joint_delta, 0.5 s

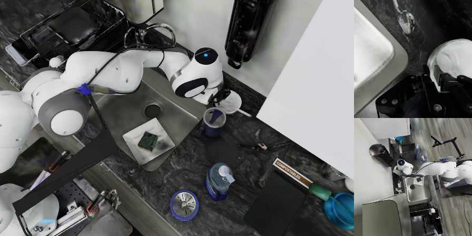R joints -1 55 -21 -74 22 138 101, 773 -231 53, 22 -9 -97, 75 -62 23, 16. Camera 261 -477 955, 34 32 -88, 65 -76 -2

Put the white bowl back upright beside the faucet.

R518434489440489493500505
